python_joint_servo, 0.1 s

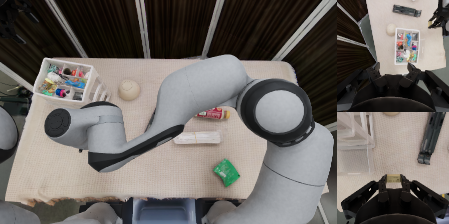R joints -12 58 79 -121 -70 114 70, 294 231 119, 6 1 -100, -23 -97 -3, 40. L joints 9 21 13 -78 -12 94 79, 623 431 378, -3 -15 -99, -98 20 0, 85. Camera 141 -28 843, 37 -1 -93, -2 -100 0
right.servo_j([-0.210, 1.012, 1.380, -2.106, -1.216, 1.990, 1.219])
right.gripper.move(0.040)
left.servo_j([0.151, 0.361, 0.231, -1.368, -0.208, 1.637, 1.380])
left.gripper.move(0.085)

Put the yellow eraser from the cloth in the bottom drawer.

right.servo_j([0.118, 1.071, 1.272, -1.764, -1.193, 1.891, 1.207])
right.gripper.move(0.000)
